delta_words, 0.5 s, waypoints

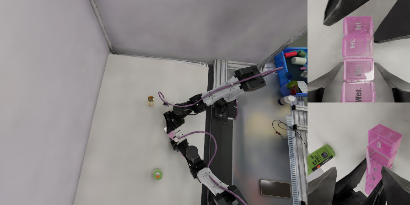R 101 978 116, -59 72 -38, 60 70 38, 61. L 120 1014 76, -51 43 75, 83 0 56, 39. Camera 1044, 0 96 27, 100 0 0

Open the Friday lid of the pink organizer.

R left 17 up 3 near 12 tipaway 0 close 1 L right 6 down 6 away 1 tipnear 1 cw 2 tipright 1 close 39
